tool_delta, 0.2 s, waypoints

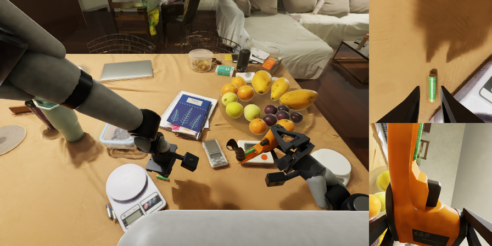R 261 414 344, -49 -1 87, -20 -97 -12, 72. L -60 545 307, 9 100 -3, -29 -1 -96, 23. Base. Camera 591, 0 71 70, 100 0 0

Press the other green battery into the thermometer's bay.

R501501500500500500459 L500499506500501499501 B500500500
